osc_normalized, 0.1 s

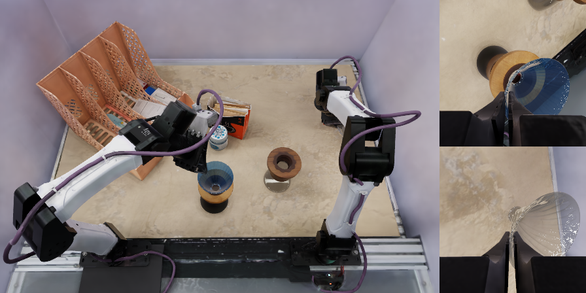R 414 -410 73, 30 -57 -77, -29 -82 49, 4. L 194 46 195, 19 -56 -81, -52 -75 40, 5. Camera -165 6 966, 48 0 -88, 0 -100 0

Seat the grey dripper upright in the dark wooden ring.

[0.000, -0.002, -0.002, 0.000, 0.000, 0.000, 1.00, -0.002, -0.001, 0.004, -0.003, -0.009, 0.002, 0.59]
